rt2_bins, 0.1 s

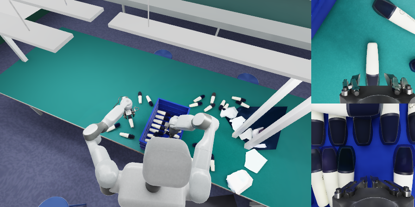R 435 -116 19, -15 5 -99, 95 -26 -16, 10. L 607 271 76, 8 -2 -100, -41 91 -5, 59. Camera -108 1 1444, 55 3 -83, 9 -100 3

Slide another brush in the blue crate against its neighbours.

0 136 127 128 125 114 128 227 128 128 128 128 128 128 90
